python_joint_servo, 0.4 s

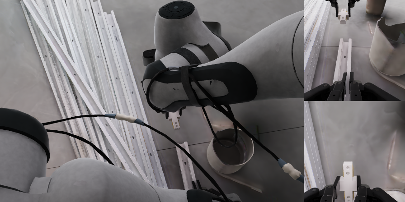R joints 12 20 25 -125 -5 133 24, 404 -73 72, -17 -5 -98, 27 -96 0, 33. L joints -65 39 -24 -113 73 107 -151, 214 -141 34, 78 17 -61, 23 -97 2, 9. Camera 47 -35 883, 43 2 -90, 6 -100 0
right.servo_j([0.205, 0.343, 0.432, -2.189, -0.095, 2.326, 0.419])
right.gripper.move(0.033)
left.servo_j([-1.131, 0.685, -0.416, -1.966, 1.276, 1.866, -2.637])
left.gripper.move(0.009)

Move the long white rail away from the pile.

right.servo_j([0.219, 0.384, 0.410, -2.246, -0.134, 2.437, 0.443])
right.gripper.move(0.000)
left.servo_j([-1.141, 0.718, -0.418, -1.918, 1.228, 1.837, -2.623])
left.gripper.move(0.000)
